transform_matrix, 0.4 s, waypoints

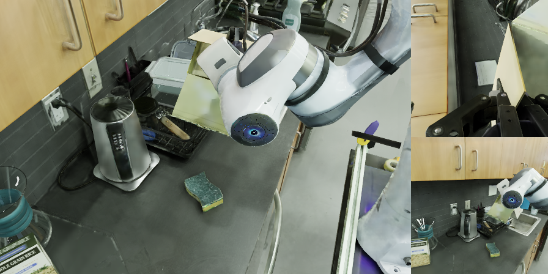R 443 -154 419, 39 -91 -12, 2 14 -99, 3. Camera 241 528 801, 26 -67 -69, -93 -36 0
matrix: -0.921 0.025 0.389 0.443 -0.382 0.140 -0.913 -0.154 -0.077 -0.990 -0.120 0.419; gripper: 0.003

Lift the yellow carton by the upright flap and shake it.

matrix: -0.887 0.001 0.461 0.430 -0.435 0.330 -0.838 0.050 -0.153 -0.944 -0.292 0.390; gripper: 0.000
